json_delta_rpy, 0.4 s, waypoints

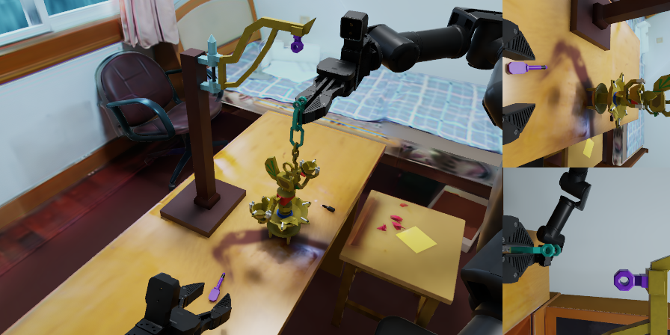R 413 2 401, 3 98 -18, 100 -3 0, 8. L 463 260 73, 12 -87 -49, -99 -13 -1, 56. Camera 149 592 760, 43 -66 -61, -84 -55 0

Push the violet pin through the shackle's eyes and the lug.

{"right": {"position": {"x": 27.6, "y": -27.1, "z": 41.2}, "rotation": {"roll": -0.1, "pitch": -0.6, "yaw": 1.6}, "grip": 0.00}, "left": {"position": {"x": 17.7, "y": 15.3, "z": -28.6}, "rotation": {"roll": -3.0, "pitch": 0.4, "yaw": 5.5}}}
